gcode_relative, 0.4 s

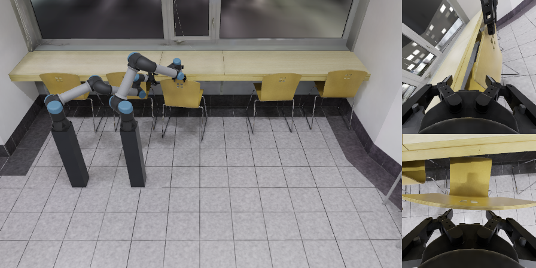R 628 -724 90, 30 -3 -95, -8 -100 0, 85. L 684 -503 90, 58 -72 -38, -72 -24 -65, 85. Camera -2283 -935 1819, 77 0 -64, 0 -100 0

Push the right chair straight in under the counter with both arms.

T1 G91 G1 X21.8 Y-7.4 Z-0.1 A0.4 B0.1 C0.7 S84.9
T2 G91 G1 X-1.6 Y11.9 Z9.1
